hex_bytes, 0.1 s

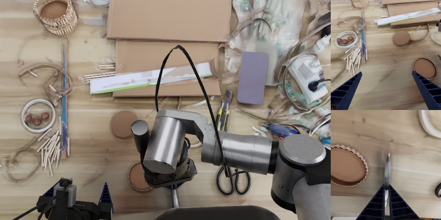R 21 1120 98, 4 98 -18, 97 0 22, 10. L -195 1032 96, 10 60 79, 99 -2 -10, 103. Camera 1136, 0 97 26, 100 0 0

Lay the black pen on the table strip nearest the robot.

800800800800800800FFF800800800800800800000
